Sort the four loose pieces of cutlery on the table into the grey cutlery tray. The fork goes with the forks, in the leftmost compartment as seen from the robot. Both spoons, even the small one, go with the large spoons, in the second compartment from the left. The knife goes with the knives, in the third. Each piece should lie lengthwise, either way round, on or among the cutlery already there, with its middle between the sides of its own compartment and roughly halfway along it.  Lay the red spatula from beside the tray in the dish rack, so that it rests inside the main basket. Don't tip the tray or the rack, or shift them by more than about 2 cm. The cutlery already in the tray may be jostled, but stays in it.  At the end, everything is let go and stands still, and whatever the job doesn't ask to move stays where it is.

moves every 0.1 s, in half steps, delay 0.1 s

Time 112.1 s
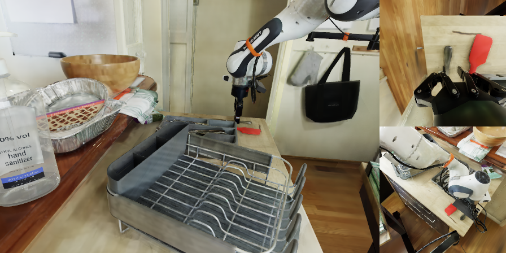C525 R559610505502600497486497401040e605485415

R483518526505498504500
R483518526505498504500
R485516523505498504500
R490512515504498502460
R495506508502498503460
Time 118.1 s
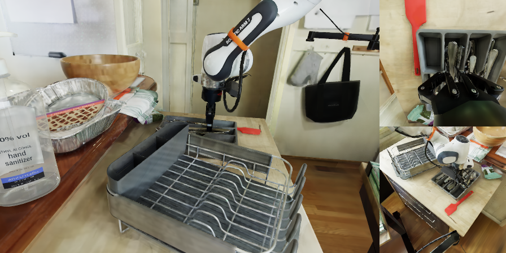C525 R523601464502600500484500401019e594472395

R498496497499500503505
R501462502
R503426501
R529414511499504503540
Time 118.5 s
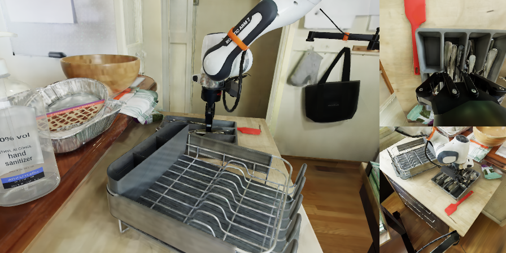C525 R522600464501600500485500401030e594471394

R560416516498506501540
R579432516497506499540
R599458514495504499534
R607478512495502499525
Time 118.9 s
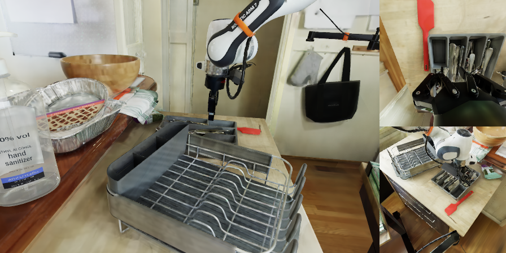C525 R526590469499600502481502402054e599466393

R609490512495502499517
R586492505495500499508
R582492505
R581490508497500502500
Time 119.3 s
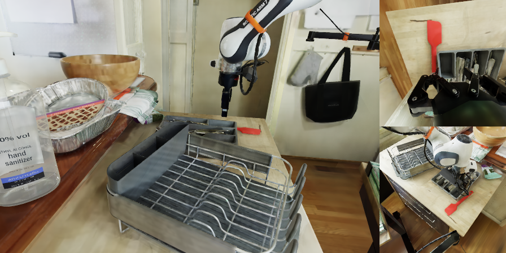C525 R540589474501600501478501403076e604462395

R591490513
R575490509
R576498511499500505500
R576508511499500505500
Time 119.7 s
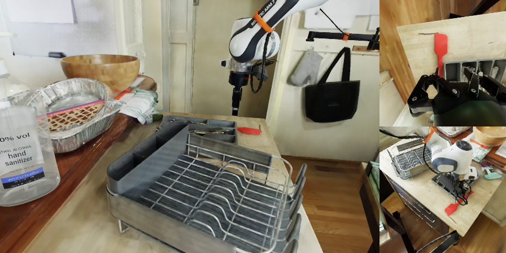C525 R551589479503600500476501403076e607461396

R578516510499500505500
R564514506499500505500
R547522500497498506500
R529530494498498508500
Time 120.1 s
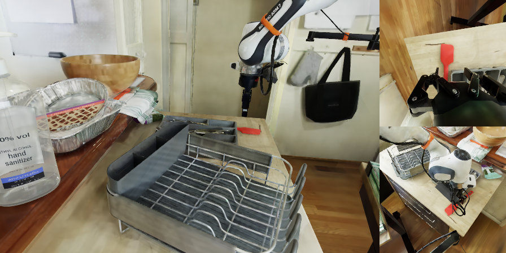C525 R562592482503600500474501403076e610460398

R518534492498498508500
R512538493498496508500
R510536494497496506500
R507532496499496505500
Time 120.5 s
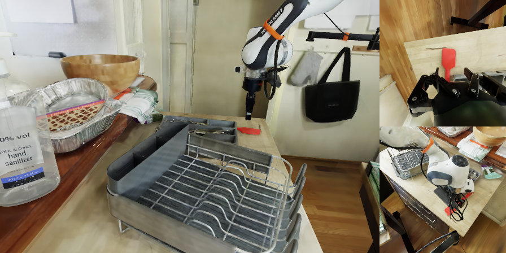C525 R565596483503600500474501404076e610461399

R505526497499498505500
R503524498500498507500
R505522497498498508500
R505522497498498508500
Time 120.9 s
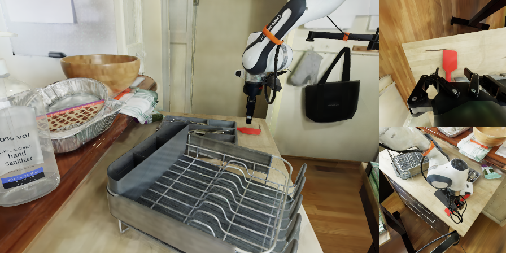C525 R567600483503600501474501404076e610463400

R504516495497496506500
R501512495497496506500
R496506493497496506500
R494504494498496508500
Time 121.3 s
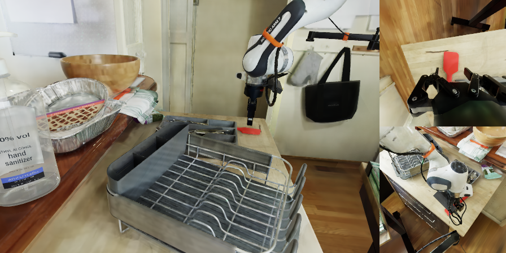C525 R568602483503600500474501404076e610464401

R494504494498498508500
R494504494498498508500
R499504494499498505500
R499504494
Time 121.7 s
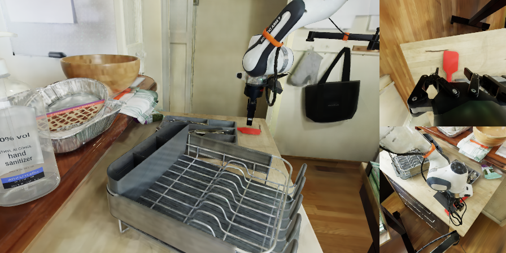C525 R567602483501600500474500403076e610464402

R500502496
R500500496
hold
hold
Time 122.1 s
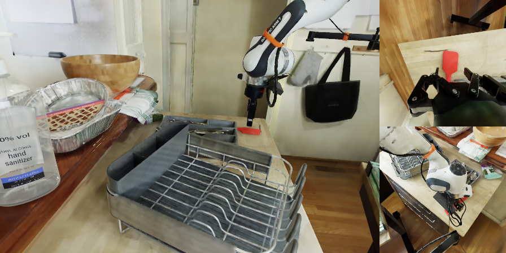C525 R567603483500600499475499403076e610464402

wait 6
R502514499
R501532497
R502542499
R498550501
R498548504
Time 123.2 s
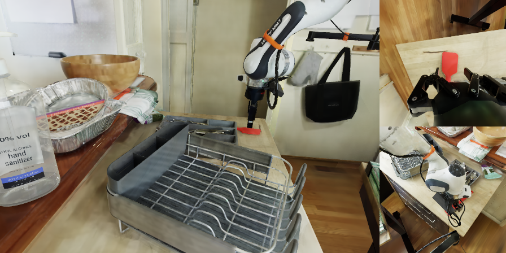C525 R568604482500600500475500403076e610464402

R496542505
R495534508
R493528509
R492522510
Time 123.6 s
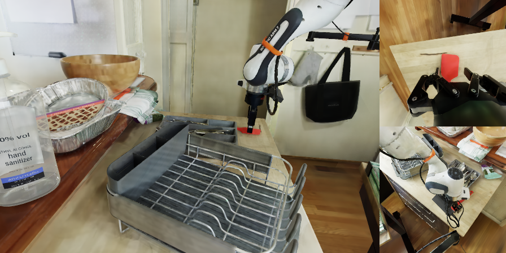C525 R568610481500600500475500403076e609467404

R492518510
R493516511
R493516511
R493514511
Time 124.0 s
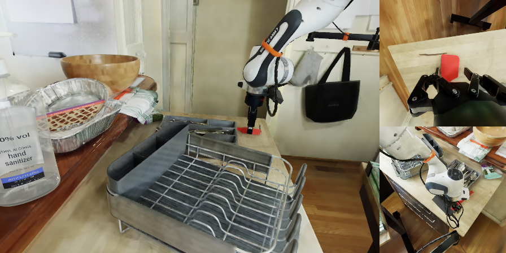C525 R568611481500600500475500403076e609467404

R493514511
R493512511
R491512512
R493510511500498500460
R493508509500498500460
R496504505500498500460
R497500502500500500460
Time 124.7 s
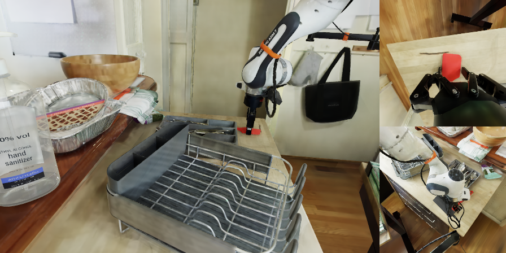C525 R568612482500600500475500403060e608469405

R500494500500500500460
R500490500500500500460
R503480505500500500460
R504470511
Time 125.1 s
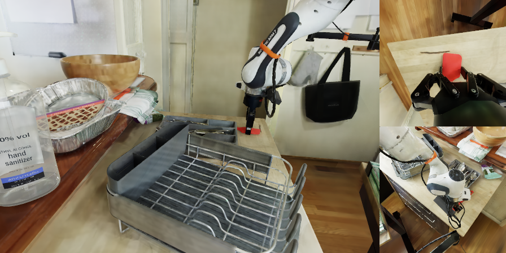C525 R567612483500600500476500403057e608469405

R506442510
R506418503
R509390495
R509370488
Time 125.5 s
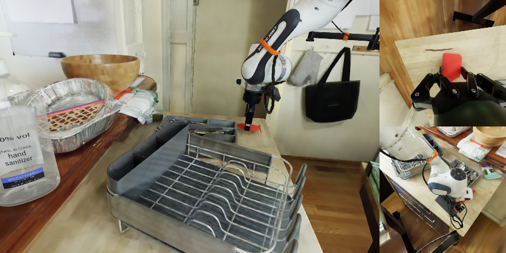C525 R566608486499600501475501403057e609467405

R514358485
R520356483497500495490
R526394480496500493490
R527432479498500492490
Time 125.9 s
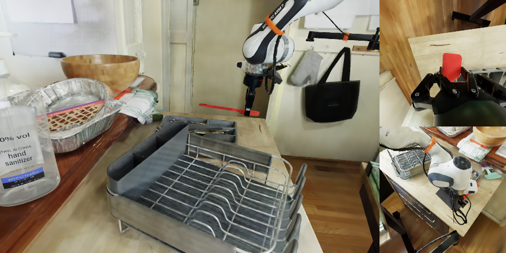C525 R564591487497600500475500403057e613460400

R527466479498500492490
R527486479499500491490
R527490479499500491490
R526490480499500491490
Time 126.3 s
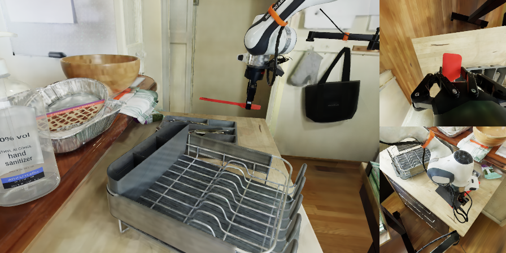C525 R565586487497600500476499403057e615458398

R520486483499500494490
R512484486
R506486490
R501490495
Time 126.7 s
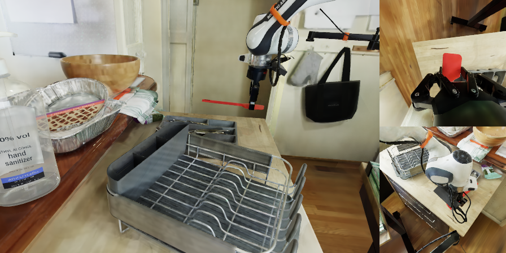C525 R568585485500600499477499403057e615457397

hold
hold
R499506503
R499506503
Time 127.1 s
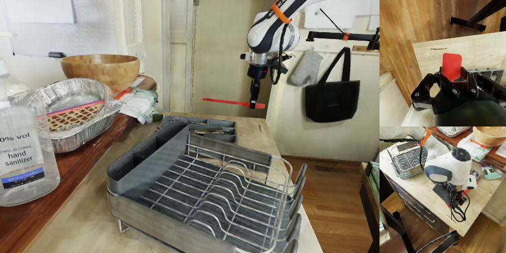C525 R568584484500600499476499403057e616455395

R498504504
R498504504
R498504504
R498504504
R498504504
R498504504
R482494481503492501490
R467482457503482501490
R454472434504474502490
R464472442504478502490
R466464434505474504490
R469460432505472504490
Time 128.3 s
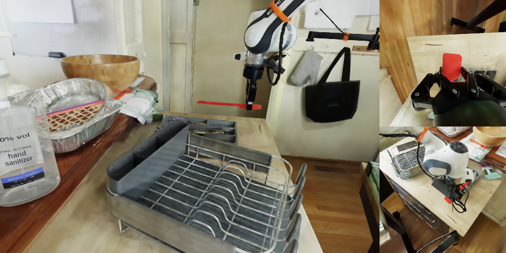C525 R562582477501600500484500401057e615454392

R463456422506466506490
R473464439506474506490
R471464436506472506490
R469464432506470506490
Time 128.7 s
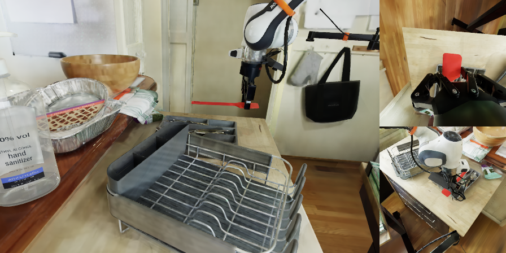C525 R556578468501600501496501400057e616450386

R464460424506466506490
R472466440504472507490
R470466437506472506490
R468468433506470506490
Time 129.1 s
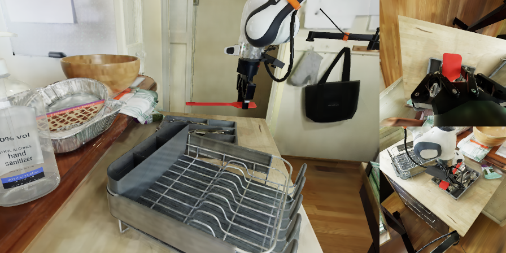C525 R551574459500600502508502400057e618447381

R462468423506466506490
R471474438505472504490
R470474437506470506490
R468476433506468506490
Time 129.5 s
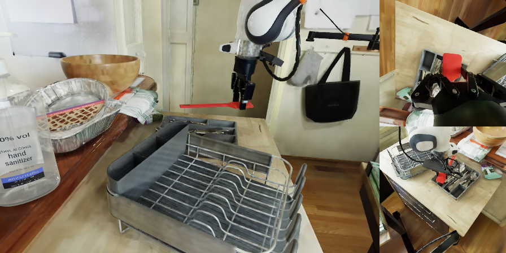C525 R546572450499600503519503402057e619445377

R461476426506464506490
R470480441506472506490
R468482438506472506490
R466484434506468506490
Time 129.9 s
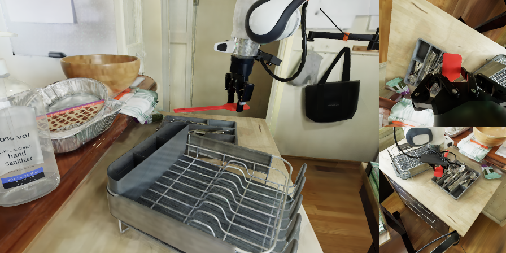C525 R539569439498600504533504406057e620443373

R458484425506464506490
R468486442506472506490
R466486439506470506490
R465488437506468506490
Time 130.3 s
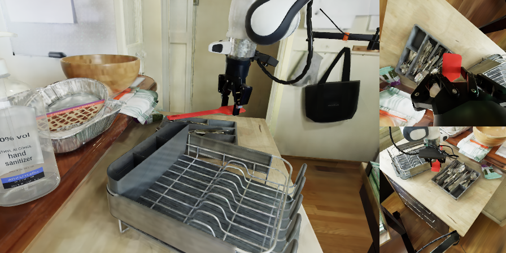C525 R534569429497600505545506411057e620442370

R459490427506464506490
R469490444504472507490
R466490441504470507490
R463488438504468507490
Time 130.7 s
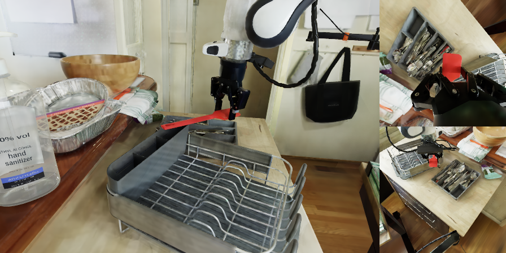C525 R528569421496600505555507417057e620442368

R457488428506464506490
R467488443506472506490
R464488440506472506490
R461490437504470507490
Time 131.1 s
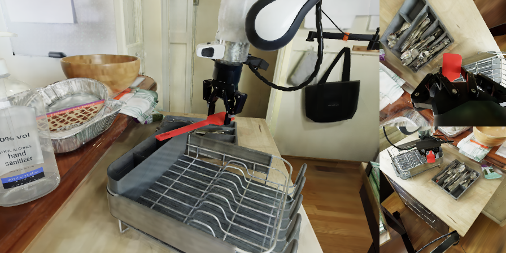C525 R522569410494600506567509426057e619442366

R456490429504464507490
R465492444503472505490
R462500443504468507490
R457508442506464506490
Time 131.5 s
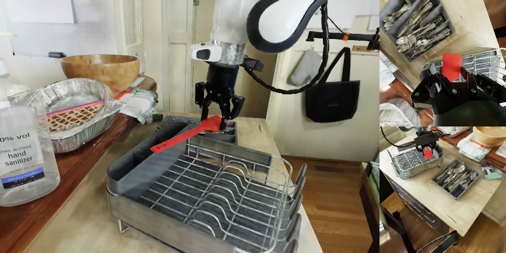C525 R517568400492599506576510435057e618442364

R457512442504464507490
R458538444503470505490
R461560453500478504490
R469556472500486504490
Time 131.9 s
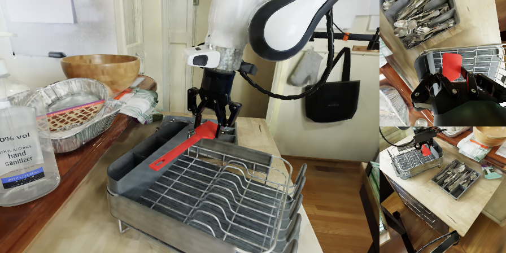C525 R512570391490599507584512447057e615443364

R475570485500492504490
R478580494500494504490
R482564497
R483572498
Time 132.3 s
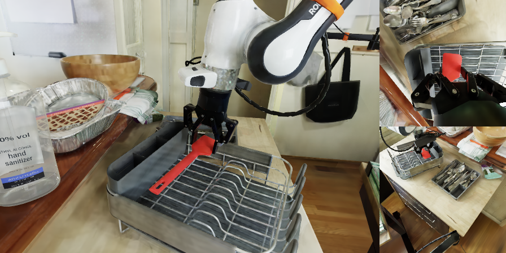C525 R511581388490599507586512451057e609446366

R484578500
R483562503
R483550503
R480538502
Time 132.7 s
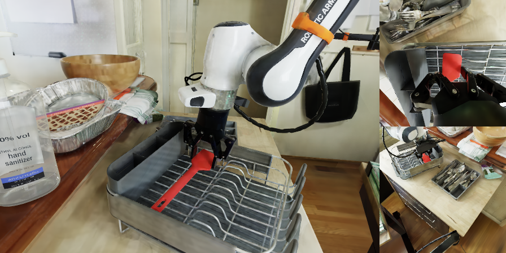C525 R511592388490599507587512452057e603450369

R479524503
R479516503
R479508503500502504515
R480504502500502504515
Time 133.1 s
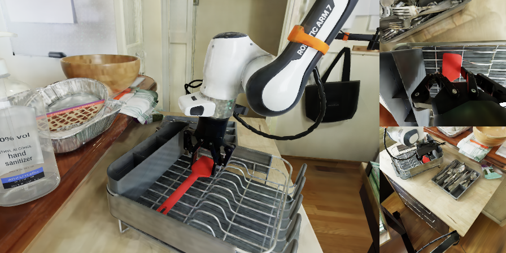C525 R511596388490599507587512452057e601452370

R480498502500502504515
R481496504500500504510
R487468501
R492440498
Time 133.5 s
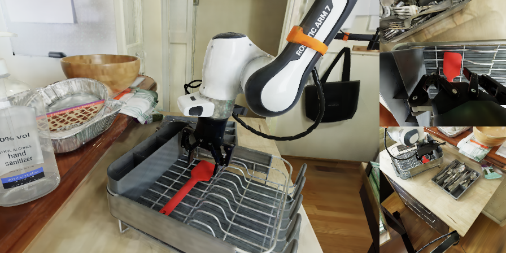C525 R511596388490599507587512451072e601452370

R498412497
R507388491
R513370490
R520360491
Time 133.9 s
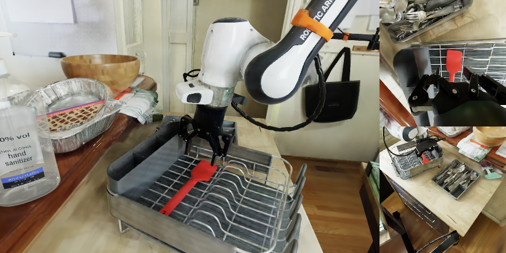C525 R508586388488599508586514451072e605449368

R524358490
R527358491
R524400490
R520440491
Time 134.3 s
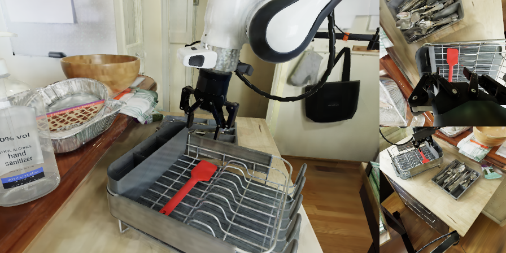C525 R509566388488599509585514450072e616442362

R516476491
R512498493496496500500
R510504494496496500500
R507500496
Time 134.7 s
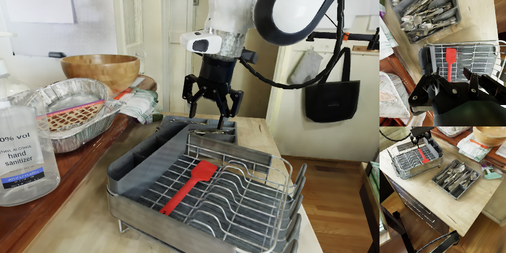C525 R511562387489599508586514450072e620440360

R503494498
R499492498
R499492498
R499494498
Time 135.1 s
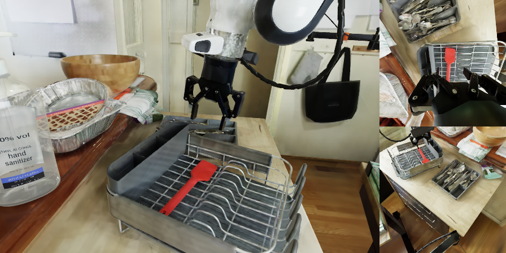C525 R512562387489599507586513451072e621440360

hold
hold
hold
hold
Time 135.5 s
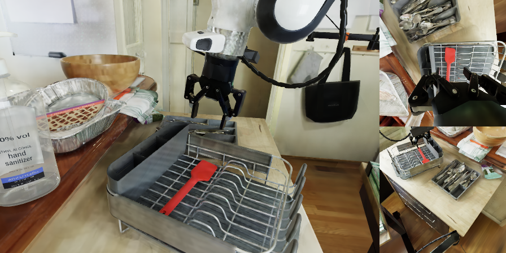C525 R512561387488599507586514452072e621440360

R497502502
R497502502
R497502502
hold
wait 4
